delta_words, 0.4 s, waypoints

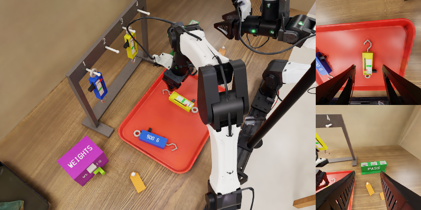R 224 550 672, -74 35 58, 61 -1 79, 55. L 66 697 509, -9 99 5, 59 1 81, 57. Camera 794, 0 86 51, 100 0 0

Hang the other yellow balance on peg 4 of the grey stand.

R right 0 ccw 1 open 1 L right 4 down 16 near 2 tipnear 3 cw 1 tipright 4 open 1
